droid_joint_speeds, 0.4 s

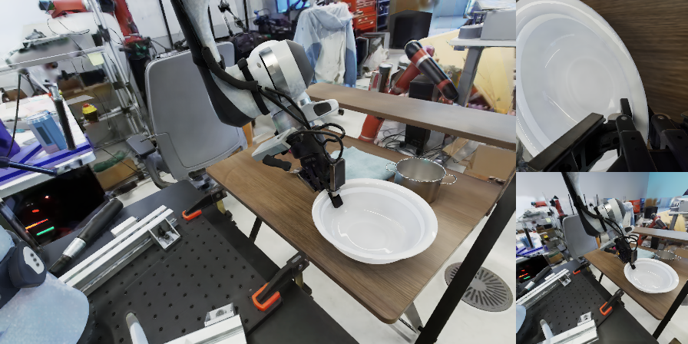R joints 4 36 1 -122 -59 139 56, 519 -46 48, 0 -55 -84, 0 84 -55, 12. Camera 182 -333 427, 42 72 -55, 81 -57 -14

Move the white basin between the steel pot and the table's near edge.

[-0.01, 0.00, 0.00, 0.00, 0.01, 0.01, -0.01, 0.26]
